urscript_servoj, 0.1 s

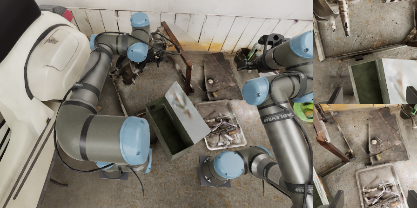R joints -74 -55 -110 -77 84 15, 379 -342 621, 49 1 -87, -1 -100 -2, 88. L joints -90 -85 -101 -80 84 -19, 473 119 485, 9 -11 -99, 32 -94 13, 88. Camera -161 48 1202, 49 2 -87, 7 -100 1
servoj([-1.2875, -0.9626, -1.9275, -1.3493, 1.4603, 0.2674]) # right
rq_move(0) # right
servoj([-1.5744, -1.4885, -1.7653, -1.3976, 1.4672, -0.3375]) # left
rq_move(0) # left

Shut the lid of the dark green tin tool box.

servoj([-1.7598, -1.6263, -1.7213, -1.3822, 1.5161, -0.5862]) # left
